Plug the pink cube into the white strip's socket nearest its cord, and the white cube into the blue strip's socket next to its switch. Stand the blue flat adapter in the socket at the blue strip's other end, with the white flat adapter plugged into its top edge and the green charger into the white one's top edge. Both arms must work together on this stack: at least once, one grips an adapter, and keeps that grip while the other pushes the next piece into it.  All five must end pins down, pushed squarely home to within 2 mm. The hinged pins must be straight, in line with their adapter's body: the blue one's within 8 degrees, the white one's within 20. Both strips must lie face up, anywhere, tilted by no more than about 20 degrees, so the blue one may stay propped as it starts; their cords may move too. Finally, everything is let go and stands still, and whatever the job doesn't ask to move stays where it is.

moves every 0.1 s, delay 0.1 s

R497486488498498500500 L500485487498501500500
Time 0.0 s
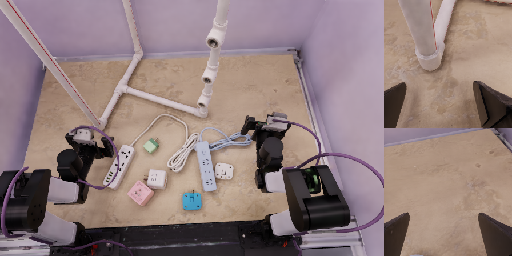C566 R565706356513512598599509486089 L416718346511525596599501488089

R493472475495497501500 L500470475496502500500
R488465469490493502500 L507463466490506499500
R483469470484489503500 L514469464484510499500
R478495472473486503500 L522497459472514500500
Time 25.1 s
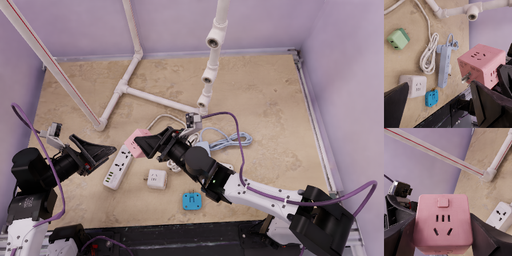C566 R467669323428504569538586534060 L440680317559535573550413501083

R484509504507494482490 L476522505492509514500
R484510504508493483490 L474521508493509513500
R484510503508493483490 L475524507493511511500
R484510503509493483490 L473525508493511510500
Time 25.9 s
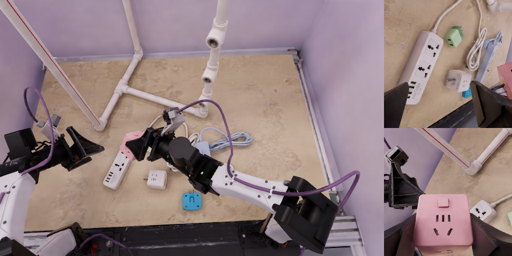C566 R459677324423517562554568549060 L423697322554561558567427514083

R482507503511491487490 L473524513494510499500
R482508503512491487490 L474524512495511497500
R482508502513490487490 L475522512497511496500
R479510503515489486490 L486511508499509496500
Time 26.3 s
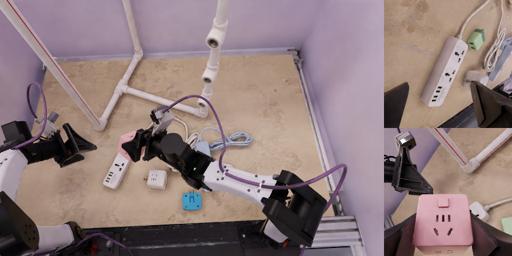C566 R455681325421520557557559558060 L414706326555567550569430518083

R476511503518487486490 L497500503502507496500
R475513503520486486490 L505490499503506496500
R474514502522485487490 L506488500503505495500
R474511503525484490490 L506487501503504495500
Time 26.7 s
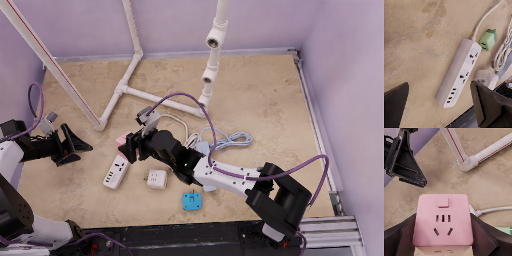C566 R450687327418524551557543570060 L408712328557568545570430517083

R473507503526484492490 L506488502503503495500
R473503503527484494490 L506491501502502495500
R475499503526485496490 L505494500501501496500
R478494502523488499490 L503497500
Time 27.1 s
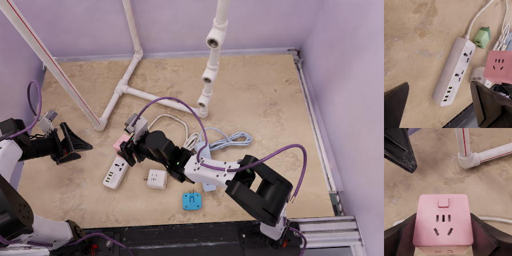C566 R445698328413526543548520586060 L409710328561565545568428513083

R482493501518491501490
R486492501514494502490
R488491500511495503490
R489492500508496503490
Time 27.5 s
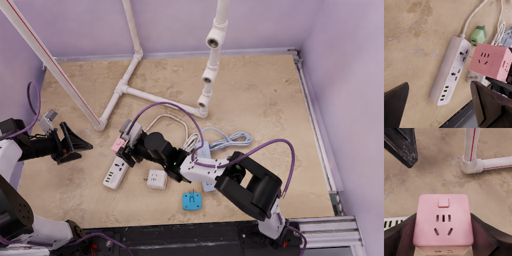C566 R442702329411523538541507591060 L410709328562564545567426512083

R490494499507497503490
R491497499506498502490
R492499499506498502490
R493497499505498502490
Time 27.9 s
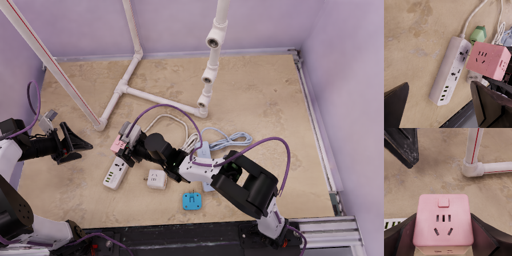C566 R441703329410521537539504592060 L410709328562564545567426512083

R494496498504498502490
R494494498503498502490
R495494498503499501490
R495495497
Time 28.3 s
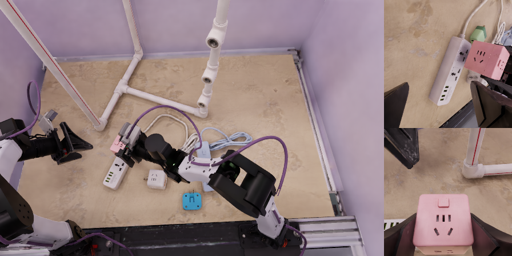C566 R440703329409520537538502592060 L410709328562564545567426512083

R496495498
R496495498
R496496498
R496496499
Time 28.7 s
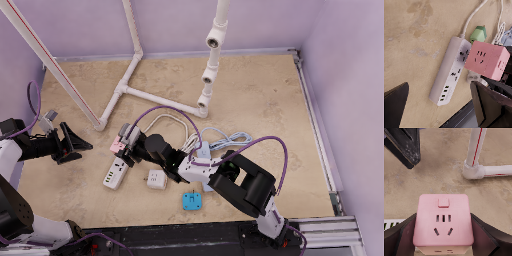C566 R440703329409519537537501593060 L410709328562564545567426512083

R497496500
R499497501
R499497502
R500498502
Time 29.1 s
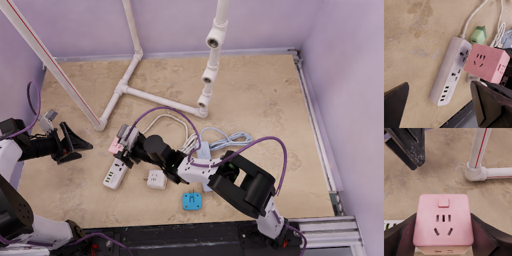C566 R439703328409519536537501593060 L410709328562564545567426512083

R500498501
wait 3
R502501501500501501490
R503503500501501502490
R503505500
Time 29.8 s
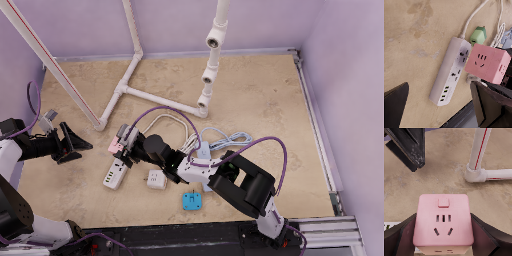C566 R439702328408518536537500593060 L410709328562564545567426512083

R504509500
R505516499
R506519498
R506521498498501498490
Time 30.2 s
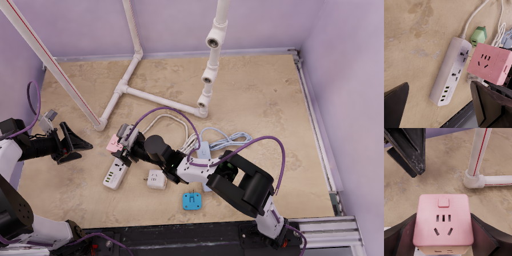C566 R438701329408514536537500593060 L410709328562564545567427513083

R507522498498501497490
R507519498498501498490
R507516497498501498490
R507513498
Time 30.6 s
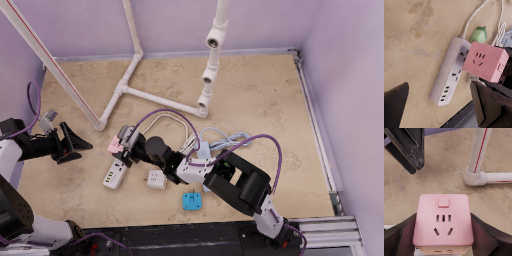C566 R438703329408514536537500593060 L410709328562564545567427513083

R506512498498501498490
R507513498498501497490
R507513498498501497490
R506512498498501497490
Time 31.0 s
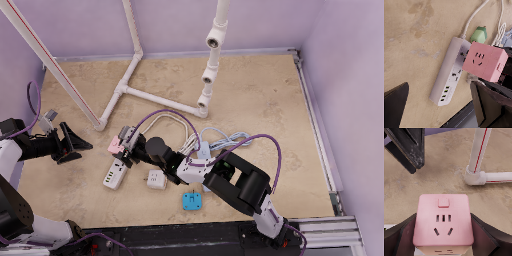C566 R438704329408514536537500593060 L410709328562564545567427513083

R504509499
R504509499
R503509499498501498490
R503508500498501498490
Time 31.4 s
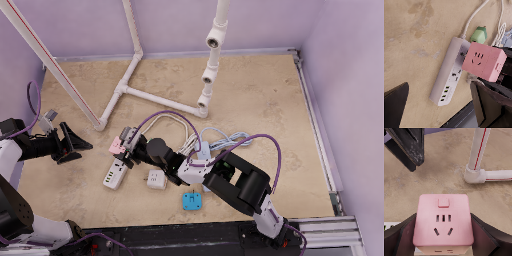C566 R439704328408513537537499593060 L410709328562564545567427513083

R502508500498501497490
R502508500498500497490
R502508499498500497490
R502508499498500497490
R502508499498500497490
R502508499498500497490
R502508499498500497490
R501507499498500498490
R501507499498500498490
R502507499498500498490
R501507499
R501507499
R501507499
R501506499
R501505499
R501505499
R501505499
R501505499
R501505499
R501505499
R501504499
R501505499
R501504499
R501504499
R500500499
R500497499499500498490
R499493500
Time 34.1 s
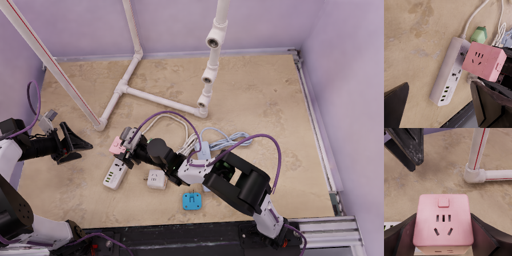C566 R439704328408513537537500593060 L410709328562564545567427513083

R499489500499499498490
R496480502
R493467503503499504490
R493467503503498505490
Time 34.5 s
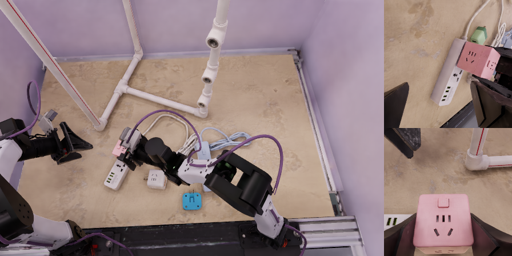C566 R441709327410523536538502593060 L410709328562564545567427513083

R492464504505498507490
R491464504505498508490
R490464503506498509490
R490464503506498509490
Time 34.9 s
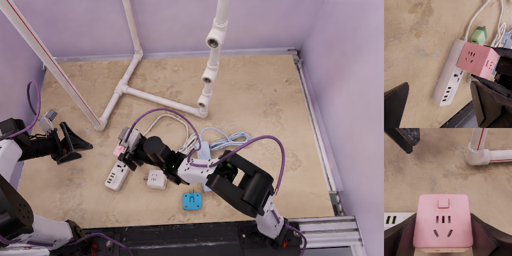C566 R441709327411527536538502593060 L410709328562564545567427513083

R490464503506498509490
R491464503506498509490
R491465503506499509490
R492466503506499509490
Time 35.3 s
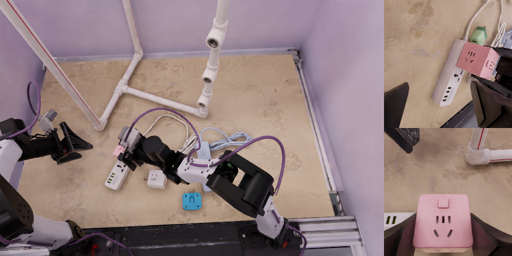C566 R441709327411528536538502593060 L410709328562564545567427513083

R491466504507499509490
R492467505507499510490
R492467505507499510490
R492469504506499509490
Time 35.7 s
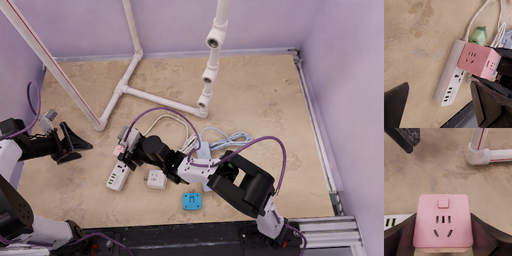C566 R441709327411528535538502593060 L410709328562564545567427513083

R492470504506499509490
R493474504506500508490
R495481504505500506490
R498491502503500504490
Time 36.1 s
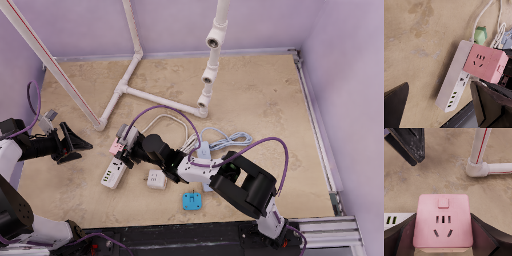C566 R439703328409521535537501593060 L410709328562564545567427513083

R499497502
hold
R501504500
R501505500
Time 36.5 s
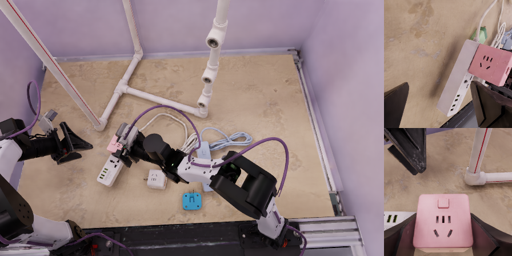C566 R439700328408517536537501593060 L410709328562564545567427513083

R501506499
R501506499
R501505499
R501505500
R501505500
R501505499
R496492506498502497490
R490478512497503495490
R490485513497503495490
R493494510498503496490
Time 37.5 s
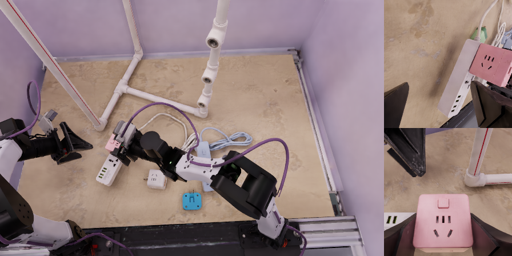C566 R436697330408518536537501593060 L410709328562564545567427513083

R500514505497503496490
R503525503496503494490
R502526504496503495490
R502528504496503494490
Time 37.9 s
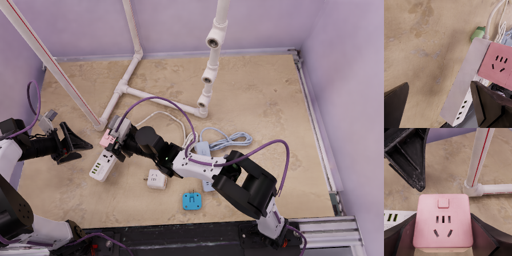C566 R435693331408517536537501593060 L410709328562564545567427513083

R501530505496503494490
R501531505497503495490
R501528505497503495490
R501523505497503496490
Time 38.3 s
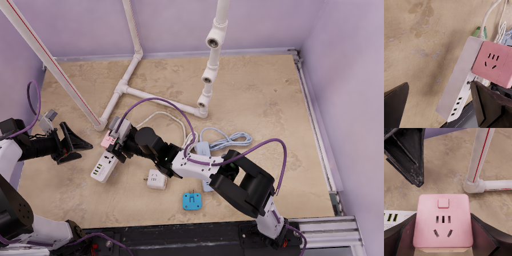C566 R435697331409520536537501593060 L410709328562564545567427513083

R502518505498503497490
R501515505498503497490
R501515505498503497490
R502515505498503497490
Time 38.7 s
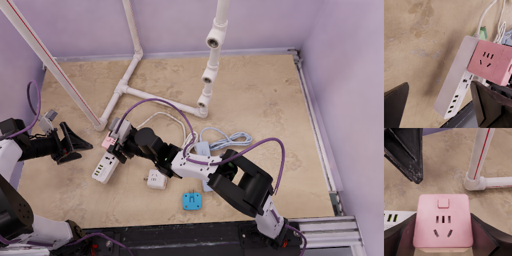C566 R435699331409521536537501593060 L410709328562564545567427513083

R501513504499503498490
R501509503499502498490
R501503502
hold
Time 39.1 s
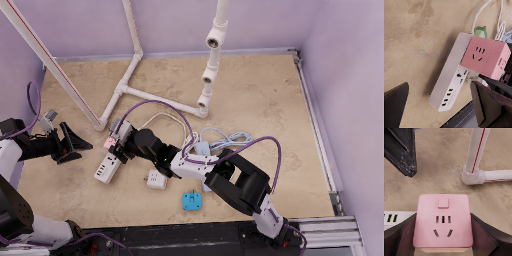C566 R435703332410524537539501592060 L410709328562564545567427513083

R500498500
R499498500
R499498500
hold
hold
